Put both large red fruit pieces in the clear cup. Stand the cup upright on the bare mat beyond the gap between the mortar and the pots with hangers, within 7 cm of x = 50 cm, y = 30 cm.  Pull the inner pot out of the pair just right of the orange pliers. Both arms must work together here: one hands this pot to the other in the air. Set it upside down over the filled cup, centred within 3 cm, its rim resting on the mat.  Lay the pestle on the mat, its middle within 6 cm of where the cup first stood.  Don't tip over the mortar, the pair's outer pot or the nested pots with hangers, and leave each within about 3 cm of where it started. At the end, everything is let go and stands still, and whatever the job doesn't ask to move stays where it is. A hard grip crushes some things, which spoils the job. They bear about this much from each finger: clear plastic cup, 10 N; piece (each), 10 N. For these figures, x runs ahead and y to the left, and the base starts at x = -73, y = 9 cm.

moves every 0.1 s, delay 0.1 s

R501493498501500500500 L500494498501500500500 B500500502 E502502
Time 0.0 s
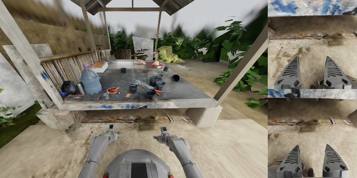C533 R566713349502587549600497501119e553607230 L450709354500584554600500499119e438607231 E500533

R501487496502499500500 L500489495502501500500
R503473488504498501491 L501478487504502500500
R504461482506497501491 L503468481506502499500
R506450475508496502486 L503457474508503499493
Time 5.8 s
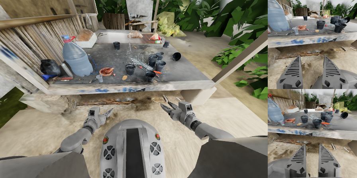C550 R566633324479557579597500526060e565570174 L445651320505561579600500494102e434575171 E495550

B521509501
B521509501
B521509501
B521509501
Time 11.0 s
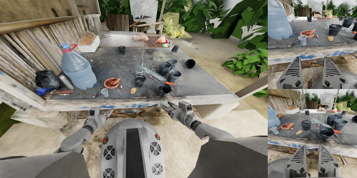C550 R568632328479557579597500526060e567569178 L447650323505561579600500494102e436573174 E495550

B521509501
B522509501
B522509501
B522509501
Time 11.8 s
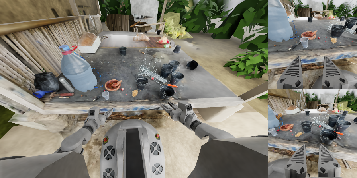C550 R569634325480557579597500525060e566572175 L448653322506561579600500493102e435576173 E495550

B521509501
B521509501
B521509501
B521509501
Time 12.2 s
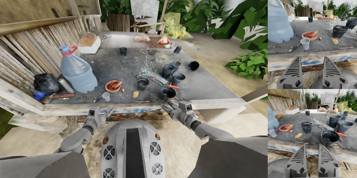C549 R568633329479557579597500526060e568570179 L447651324505560579600500494102e437575175 E495550

B521509501
B521509501
B521509501
B521509501
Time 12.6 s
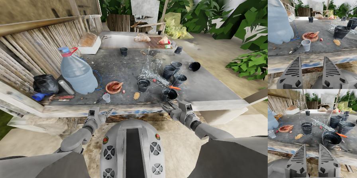C549 R564632329479557579597500526060e563570179 L443651325505560579600500494102e432574176 E495550

B521509501
B521509501
B521509501
B521509501
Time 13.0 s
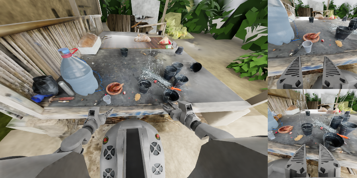C550 R563632328479557579597500525060e562570179 L442651325505560579600500493102e431574176 E495550

B521509501
B521509501
B521509501
B521509501
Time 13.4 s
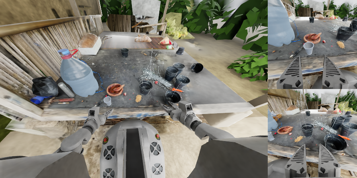C549 R567631331479557579597500526060e566569181 L446650327505560579600500494102e434573178 E495550

B517507500
B512505500
B508504500
B504503500
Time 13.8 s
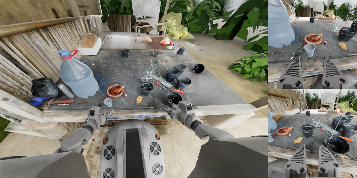C550 R569633326478557579596500526060e570571176 L449651322504560580600500494102e438575172 E495550

hold
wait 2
R501500506499501500500 L499501501
R501500512499502500500 L499502503
R502499528499505500500 L499505506
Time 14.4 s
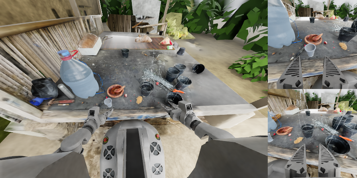C550 R570633328480558579597500525060e570575180 L448651322504560580600500495102e438576173 E495550

R502499540498506500500 L499508509
R503498555497508500500 L499510512
R503497564497509500500 L499511514
R504495569498509500500 L499512515
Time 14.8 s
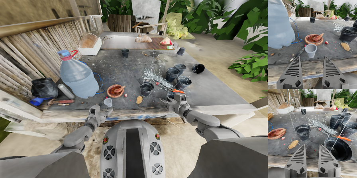C550 R571635342487562577599501516060e569589196 L447654325504560580600500495102e438579176 E495550

R505495570498510499500 L500512515
R507496569497510499500 L500512515500501499494
R507496568497510500500 L500512514500501499494
R508500564497509500500 L498510514500500500495
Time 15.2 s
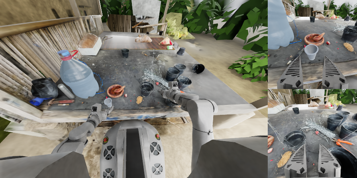C550 R573636367498566575600501503060e564603230 L447658331505560580600500494097e437584181 E495550

R505505559495508500500 L499509515
R513510555493508498500e518494572 L500509513
R515513555493507498500e505489568 L498510512
R513515550494506500500 L499509511500500501493
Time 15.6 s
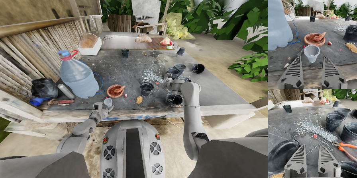C550 R576642391506573569600500491060e567603259 L446662337505560580600499494094e437588187 E495550

R509518544495505501500 L500508511500500501493
R510523540494504500500 L499507511500500500492
R510525538494504500500 L499507511
R511521534495503500500e510481539 L500507509500500500495
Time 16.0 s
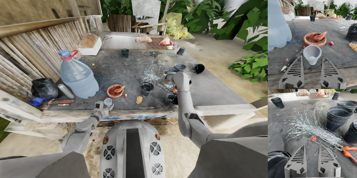C550 R578652403508578562599501486060e566598275 L446665340505560580600500494083e436590190 E495550

R509518530495503501500e512480535 L501506507
R512510521497503500500 L501504505
R508503515499502500500 L500502504
R502500508 L500501502
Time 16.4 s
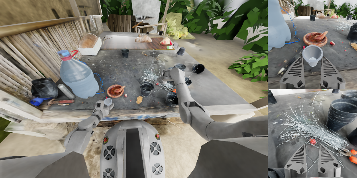C550 R581660413510582556598501482060e569592287 L446667342505560580600499494080e436592193 E495550

R501498505
R501498503
R501498502
R501498502
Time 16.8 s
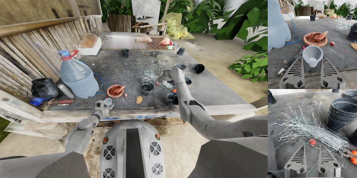C550 R581660414509582556598501482060e569591288 L446667343505560580600499494080e436592193 E495550

R501498502
R501498502
R501499501
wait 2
R502504504 L500500500500500500478
R502508508 L500500501500500500478
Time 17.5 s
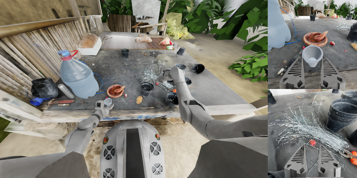C550 R581660414510582556598501482060e569590289 L446667343505560580600500494067e436592193 E495550

R504513513 L500500501500500500490
R505517517
R506516516500500500494
R505514514500500500494
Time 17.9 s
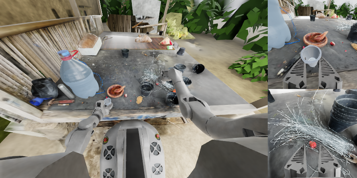C550 R582666419509582556598501483059e569588292 L447667343505560580600500494057e436592193 E495550

R504510510
R503506508
R501503505
R501502503
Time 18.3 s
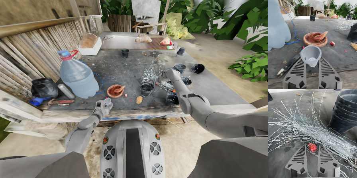C550 R584670423510582556598501482054e569585295 L447667343505560580600500494057e436592193 E495550

hold
hold
hold
hold
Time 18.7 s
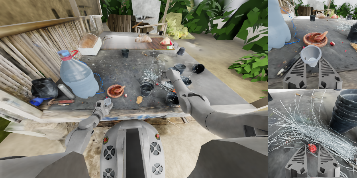C550 R584670423509582556598501482054e569585296 L446667343505560580600500494057e436592193 E495550

R500500500500500500478 L500501500500500500506
R500500500500500500478 L500501500500500500506
R500500500500500500490 L500500500500500500496
L500499500500500500495
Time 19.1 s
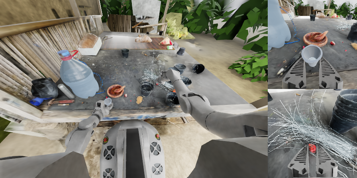C550 R584670423509582556598501482033e569585296 L446668343505560579600500494060e436592193 E495550

hold
hold
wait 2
L500500500500500500506
L500500500500500500506
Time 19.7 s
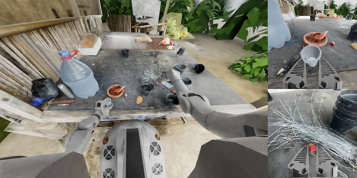C550 R584670423509582556598501482033e569585296 L446667343505560580600500494057e436592193 E495550

L500500500500500500496
L500500500500500500495
hold
hold
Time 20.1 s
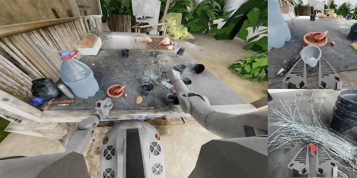C550 R584670423509582556598501482033e569585296 L446667343505560580600500494056e436592193 E495550

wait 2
R499497499 L500498500
R499494497 L500496500
R499489491 L500492498
R497487485 L500489497
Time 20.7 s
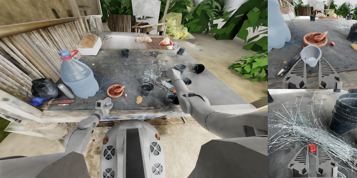C550 R584667424510581557598500482033e569585295 L447666343505560580600500494056e436592193 E495550

R495479481 L500486495
R493474478500500500500 L499483495
R491464474503498500500 L501484495500501501500
R488458469506496499500 L503485495501501502500
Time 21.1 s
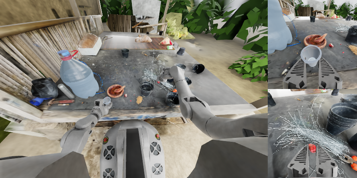C550 R583653417510580560598501482033e570590288 L447659341504560580600500494056e436591191 E495550

R489453465507495499500 L507488495501503504500
R487452463507495499500e508518465 L508490495501504505500
R486457459507493499500e516515464 L510492496502505507500
R489463456506491498500 L512494496502505508500
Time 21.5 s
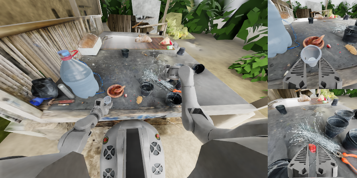C550 R578635406507573568599502488033e572596277 L449655340504559580599506490056e434589189 E495550

R486475449504489498500 L514494497503507510500
R485483446503488498500 L515495498504508511500
R482494439501485498500e545500449 L516496497504508511500
R478500435499483498500e550493444 L516499496503508511500
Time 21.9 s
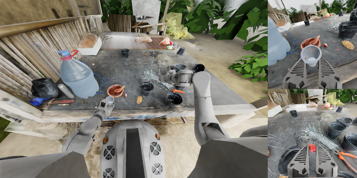C550 R570622385494567574600501507033e586599258 L456653339504556583595523480056e429587189 E495550

R476503434498482499500 L516499497503508511500
R474504434499482499500 L516499497504508511500
R471506437499483499500e543473443 L516498497504507511500
R468507441498483499500e541468450 L516499497503507511500
